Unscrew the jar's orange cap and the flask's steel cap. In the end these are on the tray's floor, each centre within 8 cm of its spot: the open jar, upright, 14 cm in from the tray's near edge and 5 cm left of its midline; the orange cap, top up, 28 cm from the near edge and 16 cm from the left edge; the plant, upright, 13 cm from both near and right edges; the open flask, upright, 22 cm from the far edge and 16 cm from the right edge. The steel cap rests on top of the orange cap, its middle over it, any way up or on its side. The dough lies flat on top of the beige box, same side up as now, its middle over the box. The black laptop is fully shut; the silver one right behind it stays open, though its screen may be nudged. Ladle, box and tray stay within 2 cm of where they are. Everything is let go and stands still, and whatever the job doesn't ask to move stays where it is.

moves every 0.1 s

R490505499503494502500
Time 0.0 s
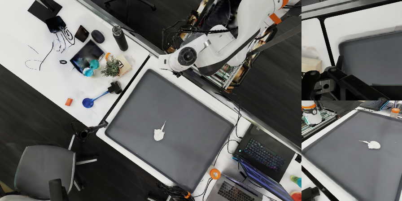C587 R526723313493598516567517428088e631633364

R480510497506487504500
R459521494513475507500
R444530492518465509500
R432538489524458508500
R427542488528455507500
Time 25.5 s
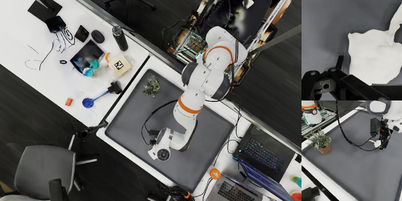C587 R516793189501600501599499485088e560670284

R501498501500500500467
R501498501500500500467
R501498501500500500470
R501502501500500500480
R500503502500500500482
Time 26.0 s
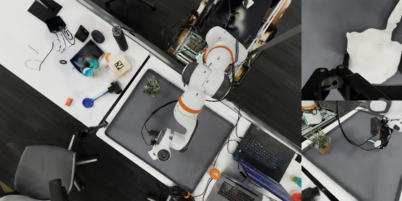C587 R517792189500600501599500485073e561668284

R500503502500500500482
R500503501500500500482
R500503501
R500503501
R500502501
R500502501
R500490502
R500477502
R494459509500502500490
R488442516500503500490
R478441530500506500490
R471448541499509499490
R464464553499512498490
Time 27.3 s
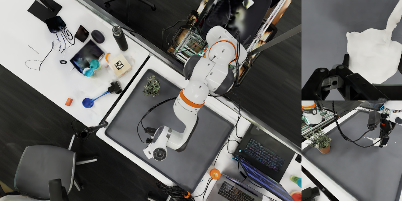C587 R507778196498600501598502479073e561661290

R458476562499513498490
R453483567499514498490
R451485567498514498490
R450484564497514498490
R450483562497513499490
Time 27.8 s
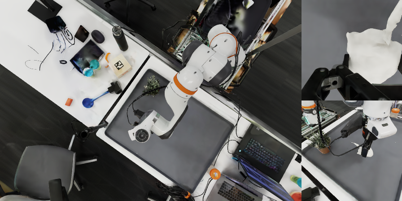C587 R485775223500600504591502458073e556656301

R451482562496512499490
R453483562496512500490
R456483564496512500490
R458483566496513500490
R461483568496513500490
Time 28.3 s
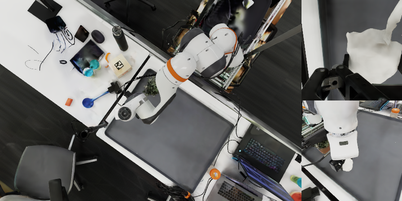C587 R465773251500600504580502441073e552653310

R464482569496513500490
R468482571496512500490
R471482572496512500490
R475483573496512500490
R478483574496512501490
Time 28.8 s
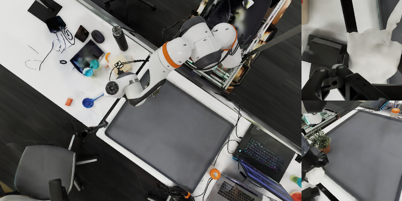C587 R450771283501600504566502425073e550652319

R481483575496512501490
R482483575496512501490
R482483573496512501490
R481483572496511501490
R483485563496510501490
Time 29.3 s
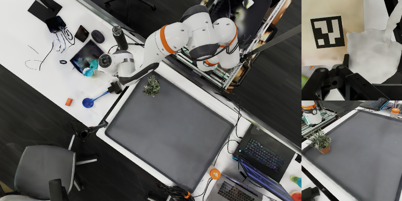C587 R442769316501600504550503413073e548650329

R483486555496509501490
R484497541496506501490
R484509531496504501490
R485520515496502501490
R485527503496500501490
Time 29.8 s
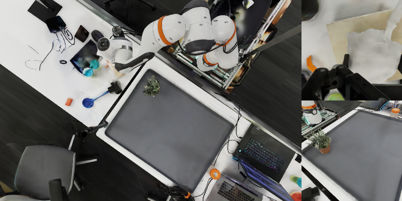C587 R441772334502600503540502408073e546651334

R484524494496498502490
R483518491496497503490
R483511490496497503490
R483507490496496503490
R483502490496496503490
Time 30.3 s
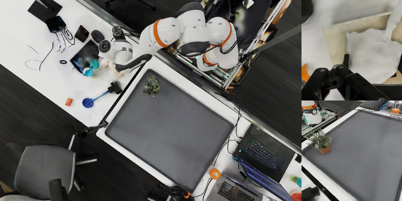C587 R441780335504600503539501408073e543655334

R483499490497497504490
R484499490497497504490
R484499491497497503490
R485499491497497503490
R485499490497497503490
R487499491497497503490
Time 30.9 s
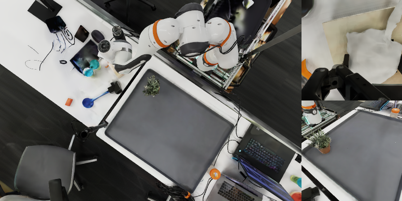C587 R439780334502600502541501409073e542656334

R491499493498498502490
R495499496
R498499498
hold
hold
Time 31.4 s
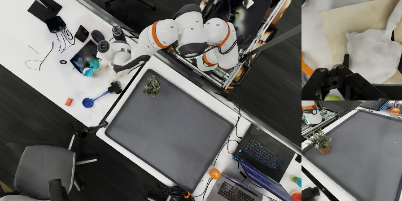C587 R436780332500600500542500409073e541657334

R502499501
R502499501
R502499501
R502499501
R502499501
R502499501
R502499501
R502499501500500500515
R502499501500500500515
R502499501500500500515
R502499501500500500507
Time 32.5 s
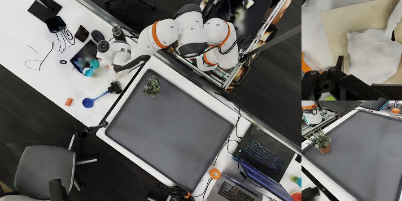C587 R436780332500600500542500409088e541657334

R502499500
R502499500
R502499500
R502499500
R502499500
R502500500
hold
R501487500
R500474500
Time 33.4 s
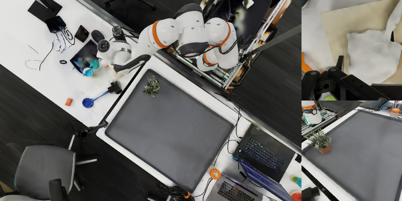C587 R436778332500600500542500409088e543656334

R500448500
R503428500
R505414501
R505407502
R502412510501501497500
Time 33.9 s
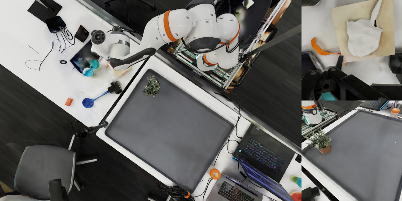C587 R437752331498600498542499409088e551647335

R498420519502503497500
R492434537502505497500
R487446550502508498500
R489455565502510498500
R493459573502512497500
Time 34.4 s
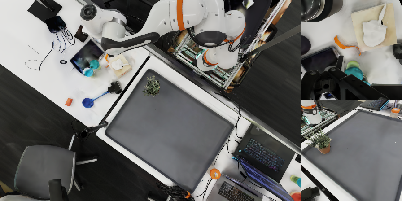C587 R435727346498600499535500406088e556642339

R506462571501512497500
R516462565501512497500
R522467551500510498500
R526470540500509498500
R522478526500506498500
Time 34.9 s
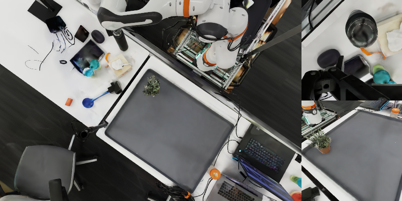C587 R441714370498600500521501402088e559640344

R519485517499505498500
R513494508499503498500
R509499502499502498500
R506501499
R504501498
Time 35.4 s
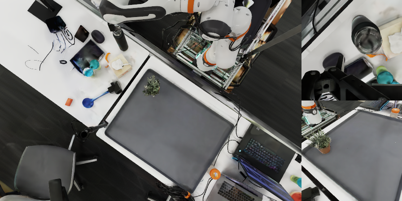C587 R444711373499600500519500402088e562638345

R503500498
R502500499
R502500499
hold
hold
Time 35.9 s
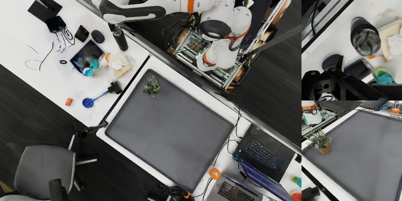C587 R445711373500600499518499402088e562638345

hold
R498499500
R498499500
R498499500
R498499500
R499510501
R499521501
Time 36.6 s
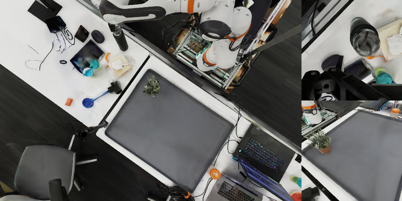C587 R445712373500600499518499402088e562638345

R500537501
R500551501
R498552502
R498549501
R498538501
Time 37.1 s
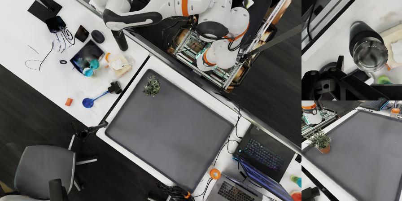C587 R446726373502600499518499402088e560640345

R497529501
R497518501
R497511501
R497507501
R497506501
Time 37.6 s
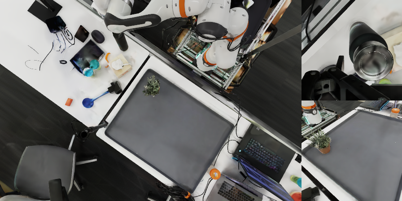C587 R446731373502600499517499402088e559640345

R497506501
R497506501
R498505500
R499503500
hold
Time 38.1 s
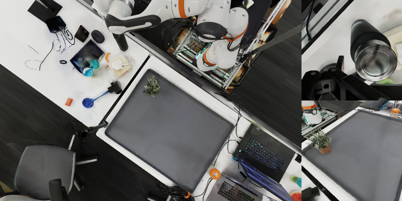C587 R445732373500600500517500401088e559640344

hold
hold
R501499499
R501499499
R501499499
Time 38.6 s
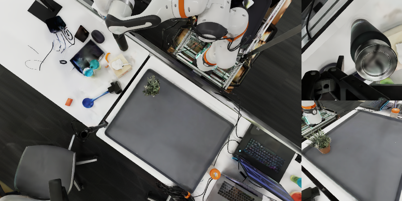C587 R445732373500600500518500402088e559640344

hold
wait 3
R501500500500500499460
R500500500501500499460
R500500500501500499460
R500500500501500499465
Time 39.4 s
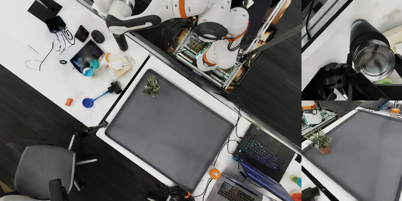C587 R445732373500600500518500402061e560640344

R500500501501500499475
R501500502501500499483
R501500502501500499483
R501500502501500499483
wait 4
R500487501
R500474501
R499448500
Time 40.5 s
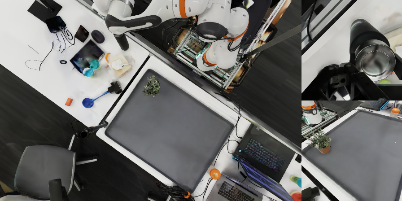C587 R446730373502600501519500402057e560639344

R497424498
R498408488499500502490
R500402478499498502490
R503417456499494502490
R505434437500491502490
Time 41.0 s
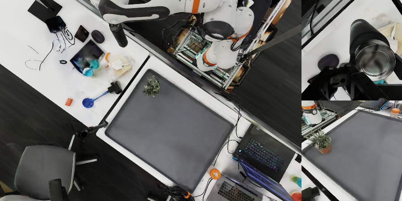C587 R448702366502600500524500403057e565637343

R507461420500488502490
R510482412500487501490
R513498409500486501490
R516507410499486501490
R518511412499486501490
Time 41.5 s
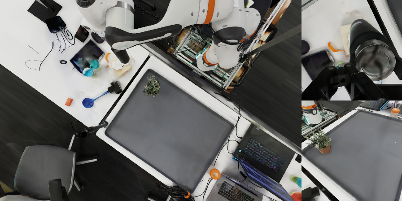C587 R452697333504600501543499410057e570634336

R516511414499486503490
R515510415499486504490
R514510414499486504490
R514509413498486504490
R513509413498486504490
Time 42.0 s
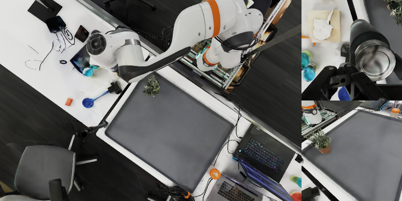C587 R460703299504600502561499421057e573633330

R511509413498486504490
R509510413498487504490
R507512412498487504490
R505513410498487504490
R503512409498486503490
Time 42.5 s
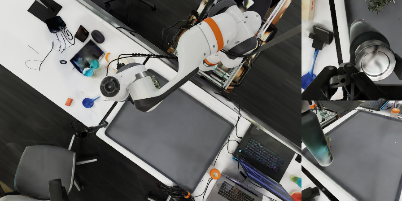C587 R469708267503600503576499435057e572635323

R500510407497486503490
R498509410497487503490
R496508414497488503490
R494511424497490502490
R493514433497492502490
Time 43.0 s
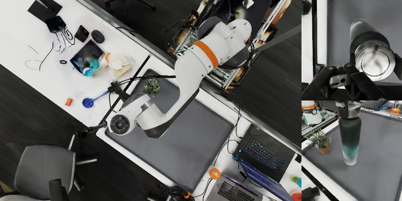C587 R474714238501600503587500451057e566641313

R492522452497495501490
R491528466497498501490
R489525478497500501490
R489519485497501502490
R490510489497501502490
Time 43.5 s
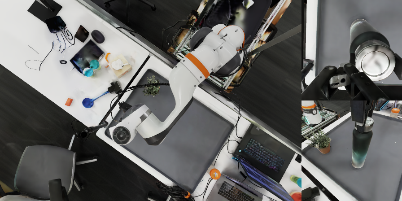C587 R474725229503600504589499455057e561647307

R492504490496501502490
R493502490496502502490
R494502491496502503490
R494504491496502502490
R495505492497502502490
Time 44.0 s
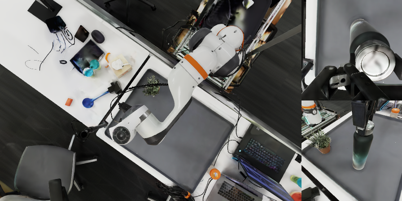C587 R473727229502600503589499455057e561648307

R496505493497502502490
R496505493497502502490
R496503493497502502490
R496501493497502502490
R496500493497502502490
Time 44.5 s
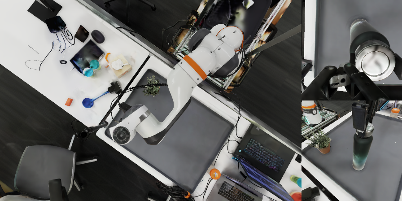C587 R473729229503600503589499455057e560648307

R496500493497502502490
R496500493497502502490
R496500494497501502490
R498500495
R500500497
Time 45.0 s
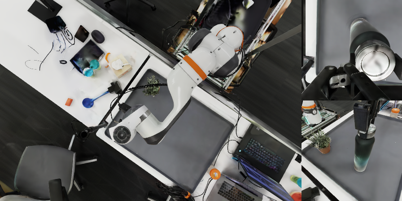C587 R472729227500600501589500454057e560648307

hold
hold
hold
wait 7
R501500501500500500531
R501500501500500500531
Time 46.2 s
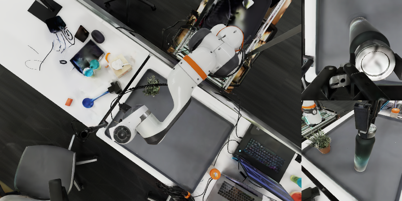C587 R472729227500600500589500454062e561648307

R501500501500500500531
R501500502501500500521
R500500503501500500512
R500501502
R500501502
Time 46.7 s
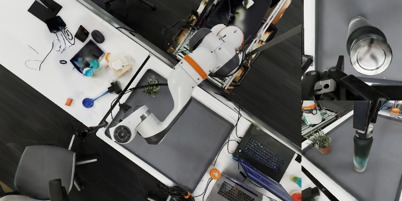C587 R472729226500600500589500454088e561647307

R500501502
R499500502
R499500502
R499500502
R499500502
R499500502
R499487502
R499475502
R505457498500499500500
R510443495500497499500
R526450484499493498500
R540463474498489497500
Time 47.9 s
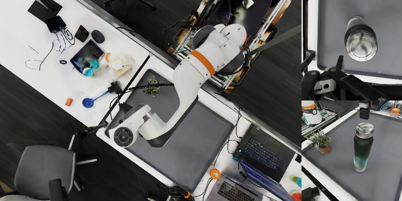C587 R476714225499600499589500455088e564644308

R554487464497485496500
R563505461496483495500
R570518460495481495500
R573523459494479496500
R574524459493479497500
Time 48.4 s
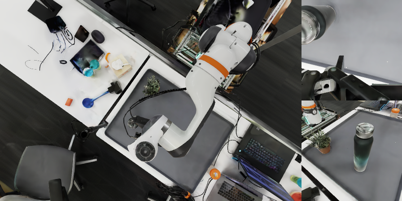C587 R500716210504600496596495474088e571641307

R576523459492479498500
R575522460492479498500
R575522460491479498500
R574521460491479498500
R573521459491479499500
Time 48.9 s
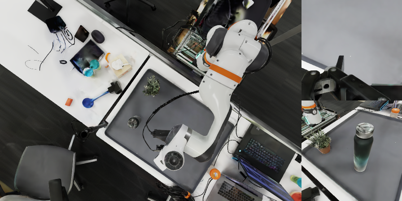C587 R530725194509599490600491498088e579638306

R572521458491479499500
R572520456491479499500
R572520455490480499500
R571520453490480499500
R571522451490480498500
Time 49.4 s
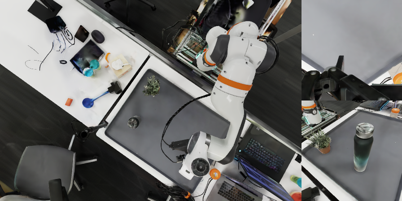C587 R559733180512598484597492523088e583639302

R570524449490480498500
R569524448490480499500
R568525447489479499500
R567525445490480500500
R566525442490481500500
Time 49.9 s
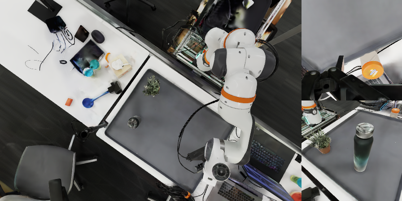C587 R588742166517596478589495546088e585643294

R559525439491484500500
R552526436492487500500
R539526438494491499500
R528525441496495499500
R515521449497498499500
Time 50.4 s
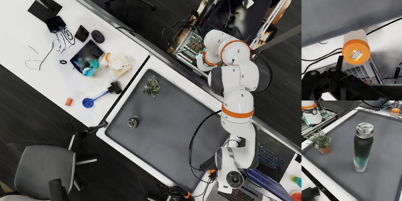C587 R608750151520595475581499558088e587653282

R508517457
R501511468
R497506477
R495503484
R494501487
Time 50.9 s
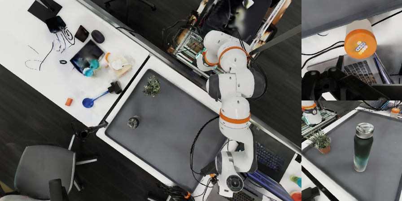C587 R611753144521594473581499559088e588660276

R494501489
R495502490
R496503491
R497501493
R498499495
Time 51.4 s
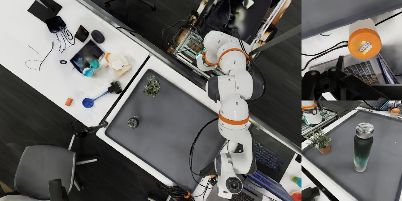C587 R610754142520594473581499558088e588662275

R499498498
R499497500
R500498501
R500499502
R500500502
R500500502
R500500502
R500500502
R500500502
R500500502
R500500502
R503512498
R506524494
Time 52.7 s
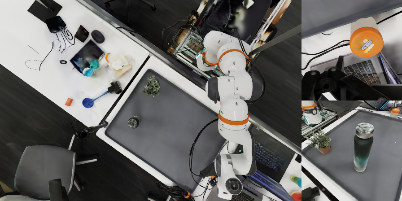C587 R610755141520594473581499558088e588664274

R509537489
R510544483
R509540479
R507534477496501499500
R505527478496501499500
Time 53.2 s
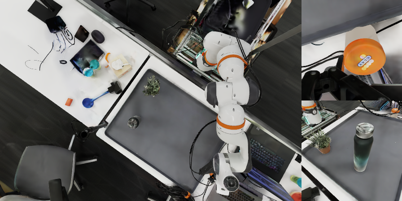C587 R613768140520595476581498559088e590670269

R504523479496501499500
R503520480496501499500
R503518480496501500500
R502513482496501500500
R502508485496501500500
